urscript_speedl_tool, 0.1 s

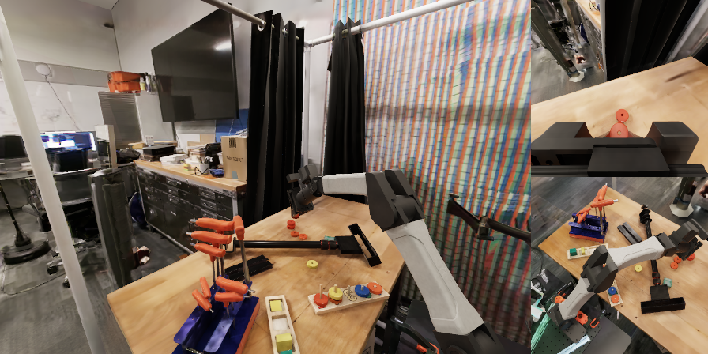R 122 380 843, -34 59 74, 91 -1 42, 32. Camera 470, -1 24 97, 100 2 0

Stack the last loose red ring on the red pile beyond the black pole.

speedl(in_tool([-0.004, -0.003, 0.004, 0.00, 0.00, 0.00]), a=5)
rq_move(183)
